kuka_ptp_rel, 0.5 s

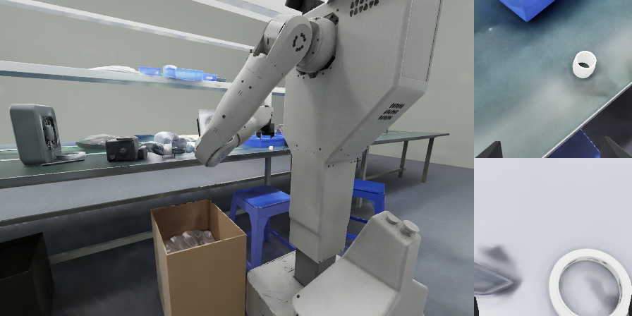R joints -108 -28 85 40 -97 -53 -12, 945 -254 595, 83 9 -54, 11 -99 0, 89. L joints 24 29 -54 -123 68 53 -45, 475 -72 91, 59 -47 -66, -61 -79 2, 57. Camera -498 652 206, 86 -47 -20, -48 -88 0

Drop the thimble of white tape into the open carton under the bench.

R: GRIP(89.7)
L: PTP_REL {A1 5.87, A2 -4.03, A3 -5.79, A4 4.89, A5 5.10, A6 -1.15, A7 -4.93}
L: GRIP(51.8)
